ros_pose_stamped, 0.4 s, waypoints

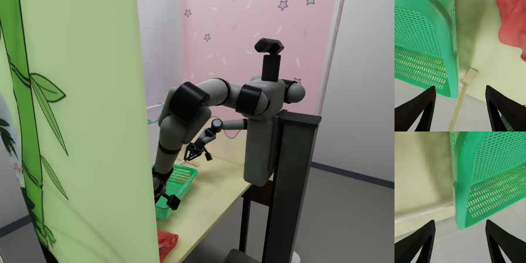R 408 -21 142, 40 51 -76, -22 86 46, 54. L 301 356 145, 54 -17 -82, -23 91 -34, 55. Camera -285 817 703, 56 -75 -34, -80 -60 0
right_pose: {position: {x: 0.4075, y: -0.0212, z: 0.1424}, orientation: {x: -0.056, y: 0.937, z: 0.258, w: 0.229}}
right_gripper: {position: 0.0536}
left_pose: {position: {x: 0.3008, y: 0.3557, z: 0.1450}, orientation: {x: -0.161, y: 0.941, z: -0.136, w: 0.263}}
left_gripper: {position: 0.0545}

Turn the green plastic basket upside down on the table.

right_pose: {position: {x: 0.4075, y: -0.0213, z: 0.1424}, orientation: {x: -0.056, y: 0.937, z: 0.258, w: 0.229}}
right_gripper: {position: 0.0553}
left_pose: {position: {x: 0.3017, y: 0.3436, z: 0.1425}, orientation: {x: -0.168, y: 0.936, z: -0.154, w: 0.270}}
